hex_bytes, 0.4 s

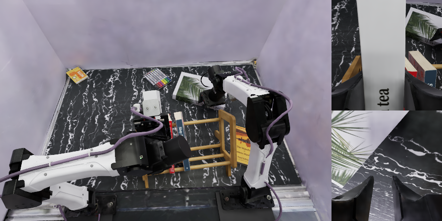R 169 769 549, -7 96 26, 24 27 -93, 26. L -45 535 320, -6 21 97, 99 -9 9, 41. Camera 830, -1 83 56, 100 2 0

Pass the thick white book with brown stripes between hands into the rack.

800800800800800800BD676880F7B3806826816ABB
